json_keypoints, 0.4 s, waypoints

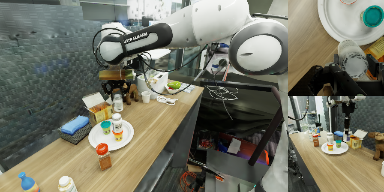R 691 -80 158, 2 0 -100, 85 53 2, 46. Camera 301 429 530, 37 -79 -49, -90 -43 0
{"arm": {"points": [688.9, -80.3, 277.6, 662.8, -97.4, 157.2, 718.6, -62.2, 158.2]}}

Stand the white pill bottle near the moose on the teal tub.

{"arm": {"points": [704.6, -18.8, 294.1, 692.4, -24.4, 174.2, 715.9, -13.6, 174.1]}}
